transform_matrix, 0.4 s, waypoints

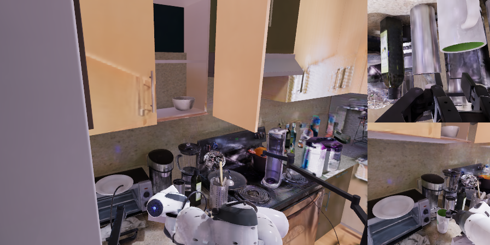R 476 113 208, 68 -59 -44, 69 72 9, 32. Camera -437 655 926, 79 -56 -27, -58 -82 0
matrix: -0.260 0.690 0.676 0.476 0.366 0.718 -0.593 0.113 -0.894 0.093 -0.439 0.208; gripper: 0.032

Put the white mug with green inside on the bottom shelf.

matrix: -0.259 0.691 0.675 0.517 0.359 0.718 -0.597 0.076 -0.897 0.088 -0.434 0.175; gripper: 0.038
